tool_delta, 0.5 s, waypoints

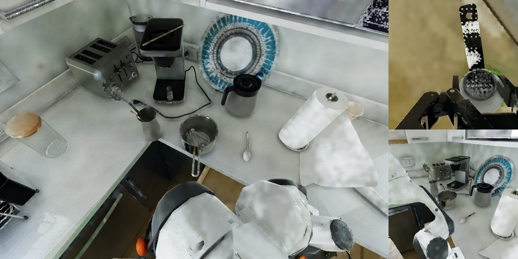R 339 856 81, -8 99 12, -95 -4 -30, 52. Camera 763, 0 83 56, 100 0 0

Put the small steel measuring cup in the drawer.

R512475530505503498460
